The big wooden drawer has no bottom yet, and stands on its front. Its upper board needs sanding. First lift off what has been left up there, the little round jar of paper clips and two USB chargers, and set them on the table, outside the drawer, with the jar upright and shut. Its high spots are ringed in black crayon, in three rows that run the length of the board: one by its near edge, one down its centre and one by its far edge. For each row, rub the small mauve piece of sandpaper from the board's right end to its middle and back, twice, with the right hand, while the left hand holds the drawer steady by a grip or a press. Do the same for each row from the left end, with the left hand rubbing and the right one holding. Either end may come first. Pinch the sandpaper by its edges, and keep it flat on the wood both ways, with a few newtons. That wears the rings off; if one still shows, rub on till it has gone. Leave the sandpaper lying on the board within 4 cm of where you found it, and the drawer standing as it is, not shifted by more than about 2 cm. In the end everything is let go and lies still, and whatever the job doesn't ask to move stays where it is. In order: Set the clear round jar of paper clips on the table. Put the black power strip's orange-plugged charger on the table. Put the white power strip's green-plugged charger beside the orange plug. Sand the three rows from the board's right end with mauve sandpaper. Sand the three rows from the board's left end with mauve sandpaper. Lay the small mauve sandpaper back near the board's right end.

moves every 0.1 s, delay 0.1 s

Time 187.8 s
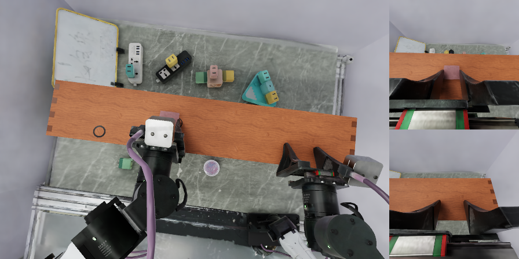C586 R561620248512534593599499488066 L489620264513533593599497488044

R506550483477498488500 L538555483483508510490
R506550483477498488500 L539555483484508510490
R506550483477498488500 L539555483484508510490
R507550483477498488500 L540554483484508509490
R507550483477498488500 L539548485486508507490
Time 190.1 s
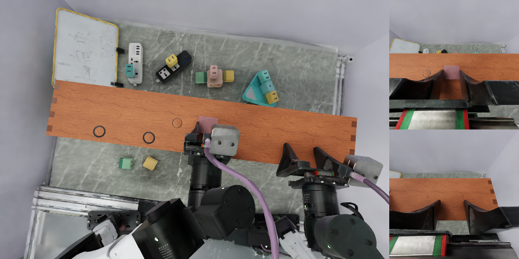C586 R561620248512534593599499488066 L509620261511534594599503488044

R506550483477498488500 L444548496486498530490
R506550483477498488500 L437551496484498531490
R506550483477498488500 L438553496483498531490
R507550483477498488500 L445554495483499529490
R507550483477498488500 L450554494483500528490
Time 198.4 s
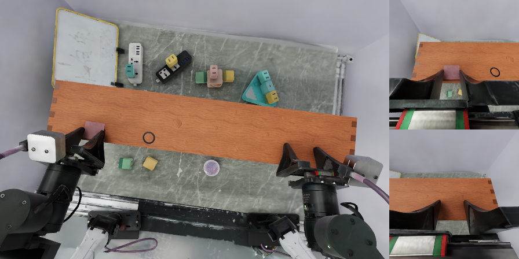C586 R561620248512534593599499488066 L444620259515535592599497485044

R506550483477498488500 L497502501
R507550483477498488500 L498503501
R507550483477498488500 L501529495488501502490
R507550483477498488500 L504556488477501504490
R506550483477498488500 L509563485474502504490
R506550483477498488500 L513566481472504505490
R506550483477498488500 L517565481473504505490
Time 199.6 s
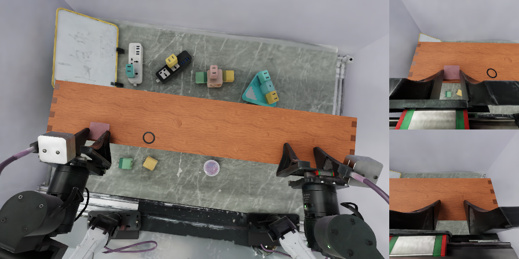C586 R561620248512534593599499488066 L449620258511535593599500488044

R506550483477498488500 L537554484478507503490
R506550483477498488500 L537548486481506502490
R506550483477498488500 L539547486482506502490
R506550483477498488500 L539545486483505502490
R506550483477498488500 L539547486482505504490
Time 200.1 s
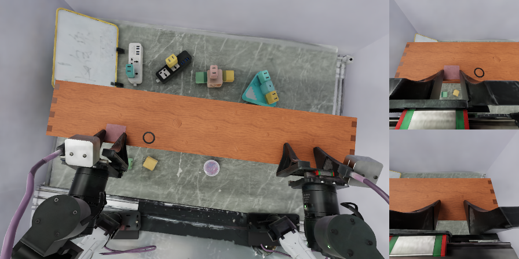C586 R561620248512534593599499488066 L458620257512534593599501487044

R507550483477498488500 L540549486482506504490
R507550483477498488500 L540552486480506505490
R507550483477498488500 L540556485479507506490
R506550483477498488500 L541555485480508506490
R506550483477498488500 L540554485481508507490
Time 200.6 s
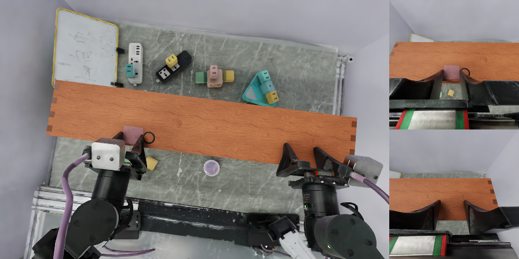C586 R561620248512534593599499488066 L468620256512534593599499488044

R506550483477498488500 L539554485481508508490
R506550483477498488500 L538553485482508510490
R506550483477498488500 L539553485482509510490
R507550483477498488500 L539552484482509509490
R507550483477498488500 L539549485483509508490
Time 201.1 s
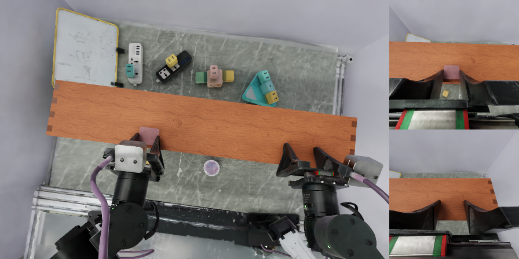C586 R561620248512534593599499488066 L477620255511533594599499489044

R507550483477498488500 L540545485485508506490
R506550483477498488500 L540541485486508505490
R506550483477498488500 L540536486488507503490
R506550483477498488500 L540535486488507502490
R506550483477498488500 L538534486488507502490
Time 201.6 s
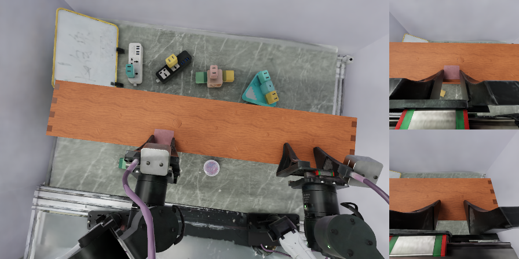C586 R561620248512534593599499488066 L486620254510533594599501489044

R506550483477498488500 L539534487488507502490
R507550483477498488500 L540535487488507503490
R507550483477498488500 L541536487488508503490
R507550483477498488500 L541538487488508504490
R506550483477498488500 L540538486488508505490
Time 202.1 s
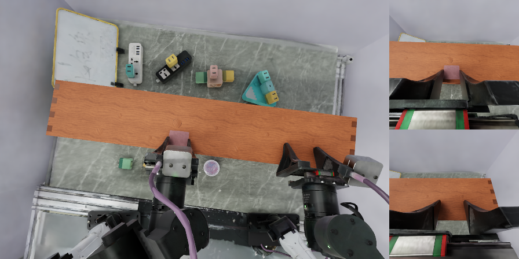C586 R561620248512534593599499488066 L494620253510533594599499490044

R506550483477498488500 L541538486488508505490
R506550483477498488500 L541538486488509505490
R506550483477498488500 L541538486488509505490
R506550483477498488500 L542539486488509504490
R507550483477498488500 L544538485489508503490
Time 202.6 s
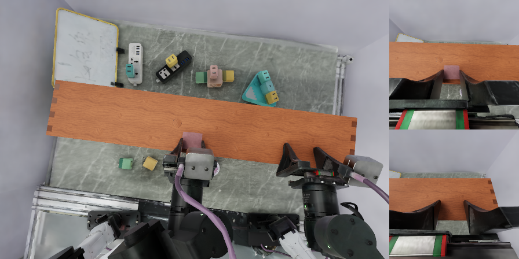C586 R561620248512534593599499488066 L502620252509533594600501490044

R507550483477498488500 L538539486489509503490
R507550483477498488500 L531538487488509503490
R506550483477498488500 L525538488488509503490
R506550483477498488500 L525538488488509504490
R506550483477498488500 L525538488488509504490
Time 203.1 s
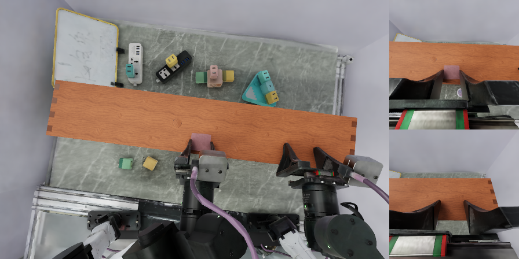C586 R561620248512534593599499488066 L505620251509533594600500491044

R506550483477498488500 L525538488488509504490
R506550483477498488500 L525538488488509504490
R507550483477498488500 L524538488488509504490
R507550483477498488500 L524538488488510504490
R507550483477498488500 L524538488488510504490
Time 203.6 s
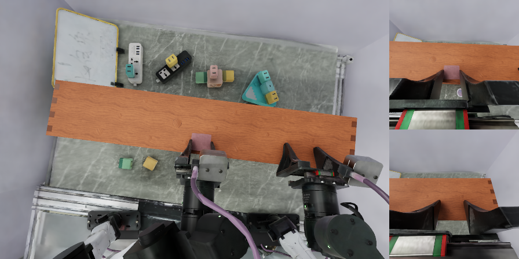C586 R561620248512534593599499488066 L505620251508533594600500491044

R506550483477498488500 L524538488488510504490
R506550483477498488500 L506536491490506516490
R506550483477498488500 L488533495491503529490
R506550483477498488500 L481532495491502529490
R507550483477498488500 L473532496491502527490
R506550483477498488500 L467533496490502524490
R507550483477498488500 L461534494490503524490
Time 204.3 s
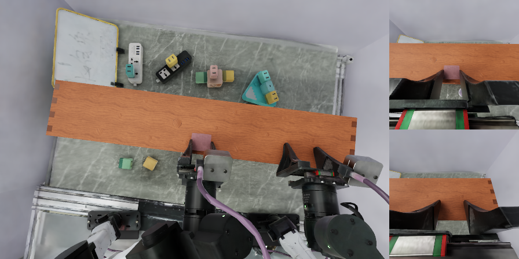C586 R561620248512534593599499488066 L505620251507533594599504491044

R506550483477498488500 L455534495489503524490
R507550483477498488500 L453534497489502523490
R506550483477498488500 L454535498489502522490
R506550483477498488500 L455535499489501522490
R506550483477498488500 L456536499489501521490
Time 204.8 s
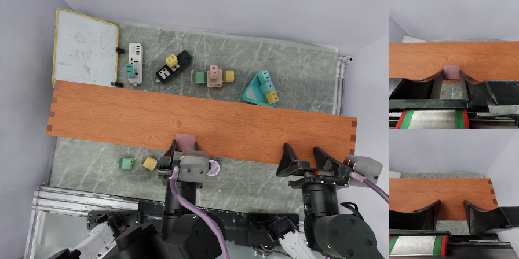C586 R561620248512534593599499488066 L494620251508534594599506490044

R507550483477498488500 L456536499489501521490
R507550483477498488500 L455537499488501521490
R506550483477498488500 L450537499488500523490
R506550483477498488500 L450537499488499523490
R506550483477498488500 L455538498488500521490
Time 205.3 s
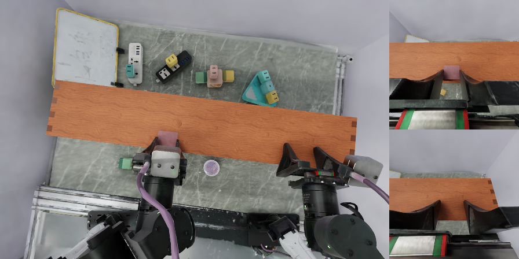C586 R561620248512534593599499488066 L484620253508534594599505490044

R507550483477498488500 L457538497487501520490
R506550483477498488500 L457539497487501520490
R506550483477498488500 L457540496486501520490
R506550483477498488500 L457540495486501520490
R507550483477498488500 L457541494486501519490
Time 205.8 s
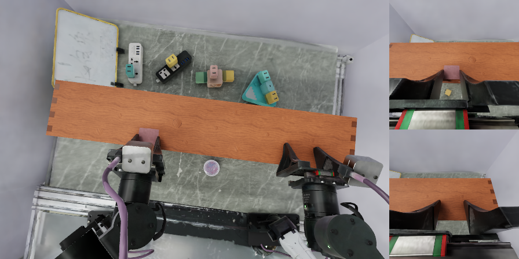C586 R561620248512534593599499488066 L474620255508535594599505490044

R507550483477498488500 L457541494485501519490
R507550483477498488500 L454542494485499519490
R506550483477498488500 L452542493484499520490
R506550483477498488500 L457543492484500518490
R506550483477498488500 L459543492483501517490
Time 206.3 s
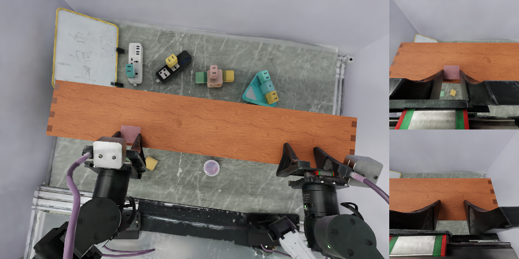C586 R561620248512534593599499488066 L463620257507535594599505491044

R506550483477498488500 L460544492483501516490
R506550483477498488500 L461545492483501516490
R507550483477498488500 L462545492482501515490
R507550483477498488500 L462546492482501514490
R507550483477498488500 L462546492481501514490
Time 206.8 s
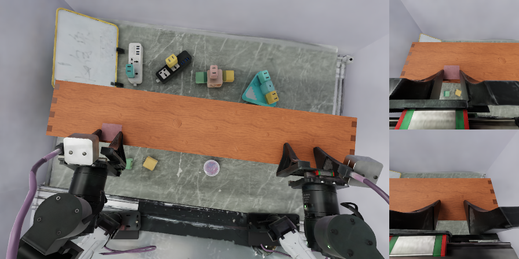C586 R561620248512534593599499488066 L452620258506535593600505491044

R506550483477498488500 L464547491481501512490
R506550483477498488500 L464547491481501512490
R506550483477498488500 L465547491481501510490
R506550483477498488500 L463547491481500510490
R506550483477498488500 L462547491481499510490
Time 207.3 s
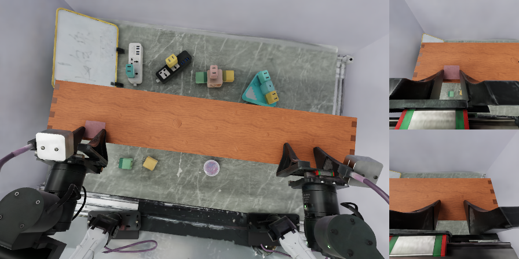C586 R561620248512534593599499488066 L442620260508535593599503490044

R507550483477498488500 L463546490481499509490
R507550483477498488500 L466546490481500507490
R507550483477498488500 L468545491481501506490
R506550483477498488500 L467545491482501505490
R506550483477498488500 L468545491482501505490
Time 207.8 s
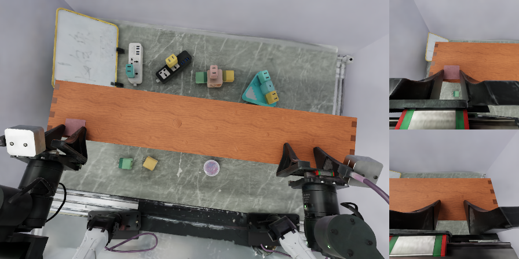C586 R561620248512534593599499488066 L431620261506536593600503492044

R506550483477498488500 L468544491482501504490
R506550483477498488500 L477544491482501504490
R507550483477498488500 L485544491482501504490
R507550483477498488500 L493544491482501504490
R507550483477498488500 L493544491482500504490
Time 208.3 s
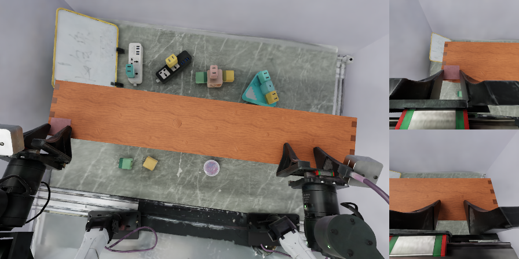C586 R561620248512534593599499488066 L425620262507536593600504491044

R506550483477498488500 L493544491482499503490
R506550483477498488500 L493545491482499503490
R506550483477498488500 L493545491482499503490
R506550483477498488500 L493545491482499503490
R506550483477498488500 L509545489481504494490
R506550483477498488500 L525545487480508486490
R507550483477498488500 L531545486480508486490
R507550483477498488500 L535545485480509488490
R507550483477498488500 L539545485480509492490
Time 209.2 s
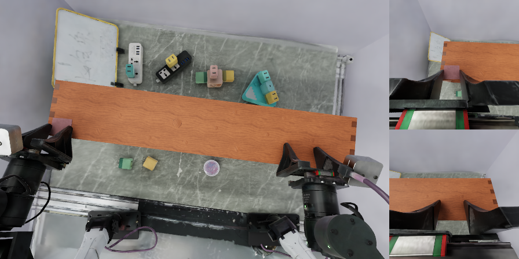C586 R561620248512534593599499488066 L427620261509536593600500491044

R506550483477498488500 L541545484480508493490
R506550483477498488500 L541545484480506495490
R506550483477498488500 L537545483481504496490
R506550483477498488500 L536545484481503497490
R506550483477498488500 L534545484481503498490
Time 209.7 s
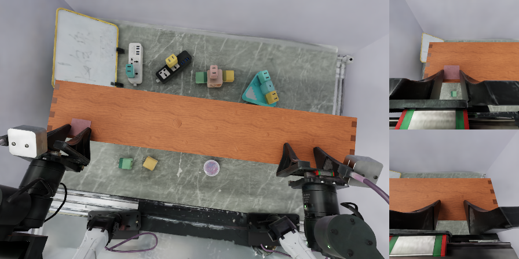C586 R561620248512534593599499488066 L438620260514536592599500485044

R507550483477498488500 L533545484481502498490
R507550483477498488500 L532544485482502499490
R507550483477498488500 L531544486482502501490
R506550483477498488500 L532544487483503502490
R506550483477498488500 L533543488483503502490
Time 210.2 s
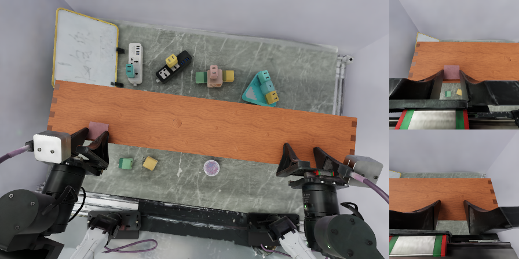C586 R561620248512534593599499488066 L448620258514535593599498486044

R506550483477498488500 L535543488483504502490
R506550483477498488500 L536542488483504502490
R506550483477498488500 L538542488483504502490
R507550483477498488500 L538541488484504501490
R507550483477498488500 L535540489485503502490
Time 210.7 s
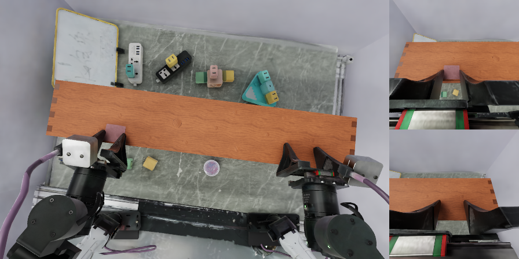C586 R561620248512534593599499488066 L458620257513535593599500486044

R507550483477498488500 L536540489485504501490
R506550483477498488500 L539539489485505501490
R506550483477498488500 L540538489485505501490
R506550483477498488500 L541537489486505501490
R506550483477498488500 L540537489486505501490
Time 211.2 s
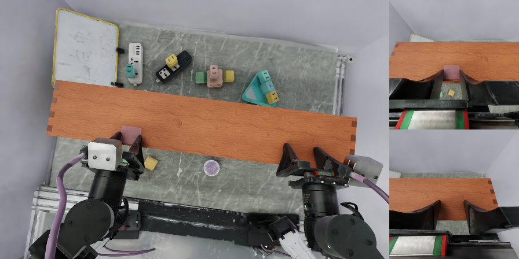C586 R561620248512534593599499488066 L467620256512534593599500487044

R506550483477498488500 L539536489487505501490
R507550483477498488500 L538536489487505502490
R507550483477498488500 L539535489488505502490
R507550483477498488500 L539534489488505502490
R506550483477498488500 L538533489488505502490
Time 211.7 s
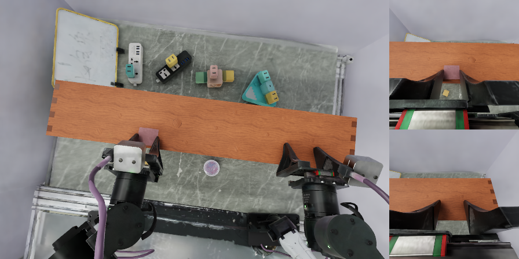C586 R561620248512534593599499488066 L477620255512534593599499488044

R506550483477498488500 L538533489488506502490
R506550483477498488500 L537533488489506503490
R506550483477498488500 L538533487489507502490
R507550483477498488500 L539532486489507502490
R507550483477498488500 L539532487489506502490
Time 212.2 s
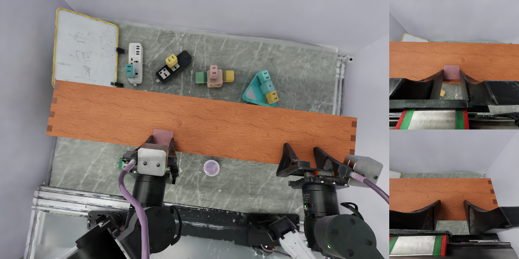C586 R561620248512534593599499488066 L485620253511534593599500488044

R507550483477498488500 L540531487489506501490
R506550483477498488500 L539531488490506501490
R506550483477498488500 L540533488489507501490
R506550483477498488500 L539534488489507502490
R506550483477498488500 L541534488489508502490
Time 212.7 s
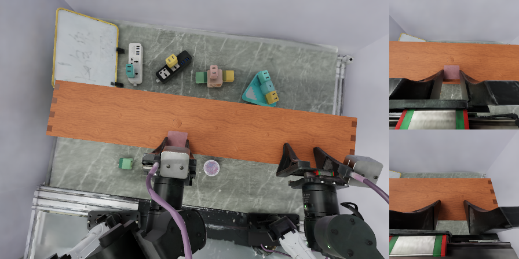C586 R561620248512534593599499488066 L493620252510533594599500490044

R506550483477498488500 L541534487489508502490
R506550483477498488500 L541534487489508502490
R507550483477498488500 L542534487489508502490
R507550483477498488500 L542534487489508502490
R507550483477498488500 L542535487489508502490
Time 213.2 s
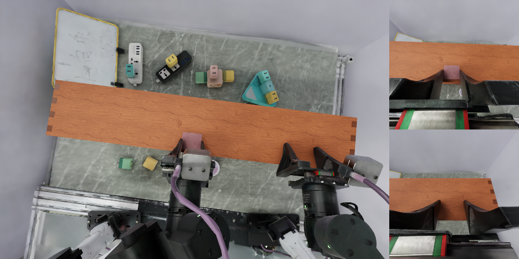C586 R561620248512534593599499488066 L501620251510533594599499490044

R506550483477498488500 L543535486489508502490
R506550483477498488500 L536535487490508502490
R506550483477498488500 L529535488489508502490
R506550483477498488500 L524534488489508501490
R506550483477498488500 L524534488489508501490
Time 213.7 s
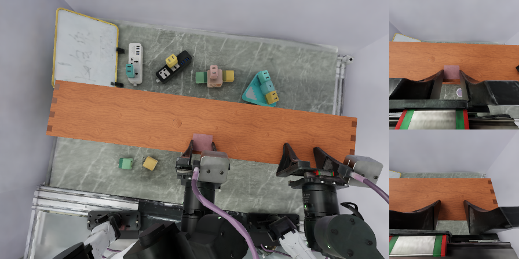C586 R561620248512534593599499488066 L506620251510533594599500490044

R507550483477498488500 L524535488489508502490
R507550483477498488500 L524535488489508502490
R507550483477498488500 L524534488489508502490
R506550483477498488500 L524534488489508502490
R506550483477498488500 L506533492490505515490
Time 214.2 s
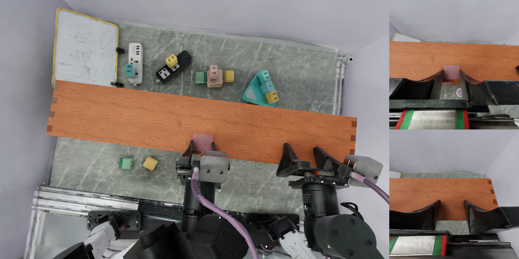C586 R561620248512534593599499488066 L506620251509533594600500490044

R506550483477498488500 L487531496492502528490
R506550483477498488500 L479531496492501528490
R506550483477498488500 L473530497492501525490
R507550483477498488500 L466531496491501523490
R507550483477498488500 L460531495491502523490
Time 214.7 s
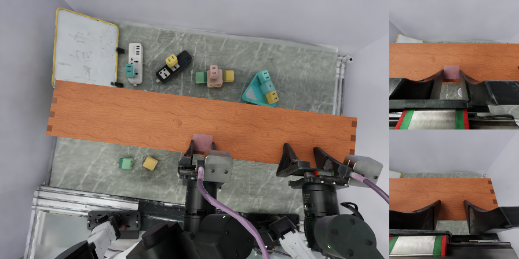C586 R561620248512534593599499488066 L506620251508533594599503490044

R507550483477498488500 L453532496490502523490
R506550483477498488500 L449532497490501524490
R506550483477498488500 L450532499490501523490
R506550483477498488500 L454532499490501522490
R506550483477498488500 L456533499490501521490
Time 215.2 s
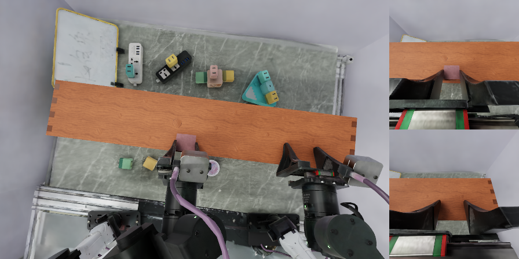C586 R561620248512534593599499488066 L495620251508534594599505490044

R506550483477498488500 L457533499490501520490
R507550483477498488500 L456534499489501520490
R507550483477498488500 L451534499489500521490
R507550483477498488500 L450535499489499521490
R506550483477498488500 L455535498489500520490
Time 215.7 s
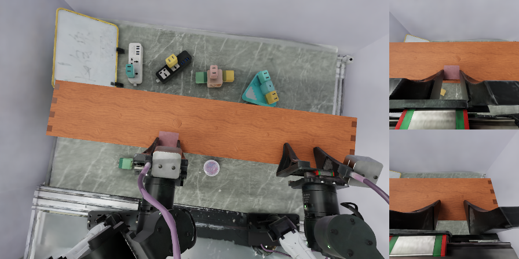C586 R561620248512534593599499488066 L484620253508534594599505490044

R506550483477498488500 L458536498488501519490
R506550483477498488500 L459536498488501519490
R506550483477498488500 L458537497487501518490
R506550483477498488500 L459537496487501518490
R507550483477498488500 L459538495487501518490
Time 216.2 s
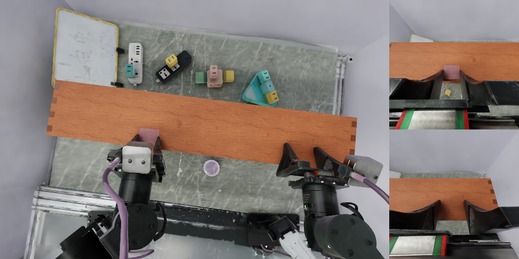C586 R561620248512534593599499488066 L473620255507535594599505491044

R507550483477498488500 L459538495487501518490
R507550483477498488500 L458539494486501518490
R506550483477498488500 L455540494486500518490
R506550483477498488500 L458540494485500517490
R506550483477498488500 L462541493485501516490
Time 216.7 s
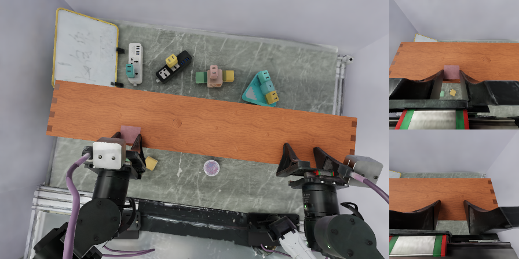C586 R561620248512534593599499488066 L463620256507534594600504491044

R506550483477498488500 L462541493484501515490
R506550483477498488500 L462542493484501514490
R507550483477498488500 L462542493483501514490
R507550483477498488500 L463543493483501513490
R507550483477498488500 L464543493483501513490
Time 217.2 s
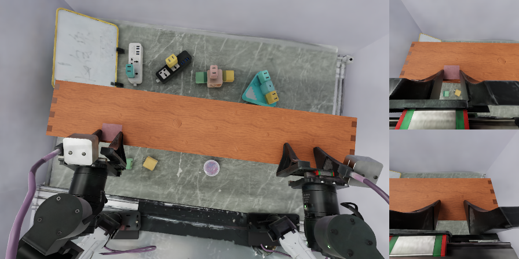C586 R561620248512534593599499488066 L452620258507535593600504491044

R506550483477498488500 L464544492483501512490
R506550483477498488500 L465544492482501511490
R506550483477498488500 L466544492482501510490
R506550483477498488500 L465544492482501510490
R506550483477498488500 L464544491482500509490
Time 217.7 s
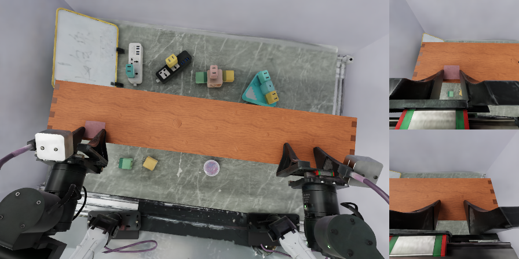C586 R561620248512534593599499488066 L443620260508535593600503490044

R507550483477498488500 L463545492482500509490
R507550483477498488500 L464545492482500508490
R507550483477498488500 L468542491483501506490
R506550483477498488500 L470542492483501505490
R506550483477498488500 L470541492483501504490
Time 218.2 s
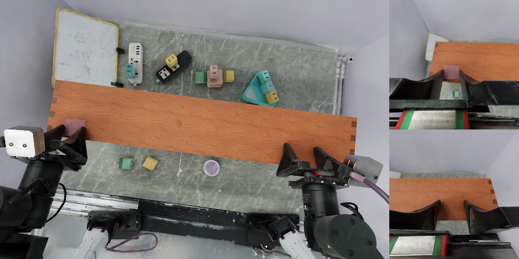C586 R561620248512534593599499488066 L431620261506536593600503492044

R506550483477498488500 L469541493484501504490
R506550483477498488500 L477541492484501504490
R506550483477498488500 L486541492484501504490
R506550483477498488500 L493541492483501504490
R507550483477498488500 L494541492483500504490
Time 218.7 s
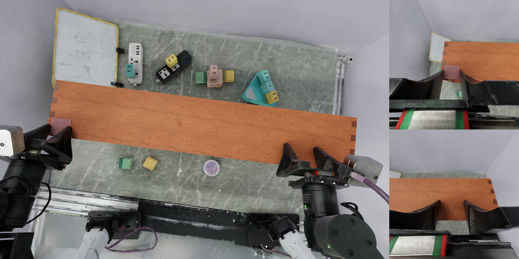C586 R561620248512534593599499488066 L425620261507535593600503491044

R507550483477498488500 L494541492483500503490
R507550483477498488500 L494541492483500503490
R506550483477498488500 L494541492483500503490
R506550483477498488500 L494541492483500503490
R506550483477498488500 L501509498495503500490
R507550483477498488500 L509478504507506496490
R507550483477498488500 L512479504506500497490
R506550483477498488500 L513481504505494498490
R506550483477498488500 L527484504504491498490
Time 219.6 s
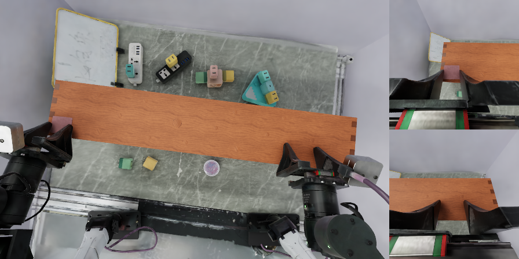C586 R561620248512534593599499488066 L427620263507537593600503491044

R506550483477498488500 L540484503504490498490
R507550483477498488500 L550485504504491498490
R506550483477498488500 L554486505504490498490
R506550483477498488500 L561488505503491498490
R506550483477498488500 L569489505502492498490
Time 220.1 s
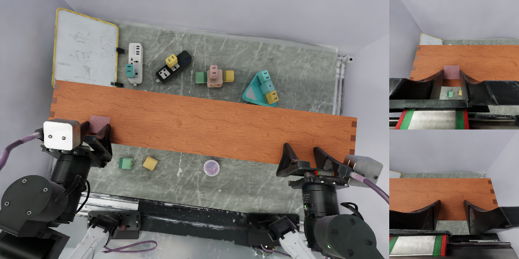C586 R561620248512534593599499488066 L453620262508538592599504489044

R507550483477498488500 L572489505502494497490
R507550483477498488500 L572489506502496497490
R506550483477498488500 L555488506504497495490
R506550483477498488500 L543488506505498494490
R506550483477498488500 L524491504505498493490
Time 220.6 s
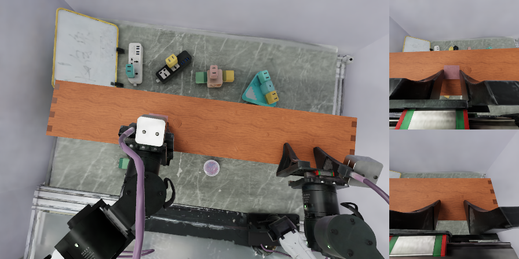C586 R561620248512534593599499488066 L484620263511539591599505486044

R507550483477498488500 L516494504505499493490
R507550483477498488500 L509500503503499495490
R507550483477498488500 L505504502502499497490
R506550483477498488500 L507508500500499499490
R506550483477498488500 L509512499499500501490
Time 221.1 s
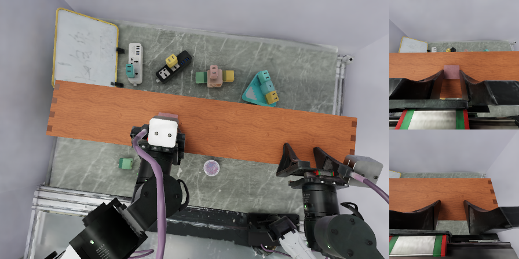C586 R561620248512534593599499488066 L486620263511537592599503487044

R506550483477498488500 L508518498497500503490
R506550483477498488500 L507523498495500504490
R506550483477498488500 L506525498494501505490
R506550483477498488500 L506527498494502505490
R507550483477498488500 L506527498493502505490
